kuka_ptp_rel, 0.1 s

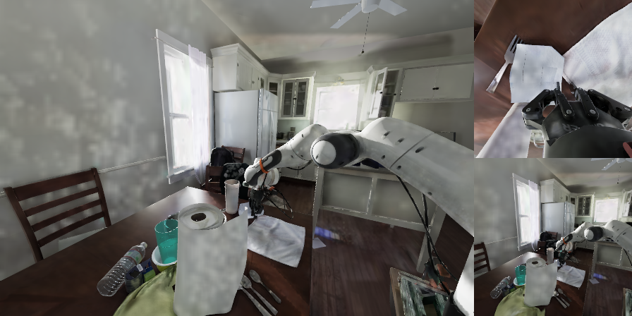R joints -20 60 -3 -71 13 131 -89, 693 -259 21, 3 11 -99, -87 49 3, 28. Camera 246 481 564, 60 -77 -22, -78 -62 2

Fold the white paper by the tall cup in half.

PTP_REL {A1 -0.03, A2 -0.08, A3 0.03, A4 -0.05, A5 -0.04, A6 0.06, A7 0.01}
GRIP(27.7)
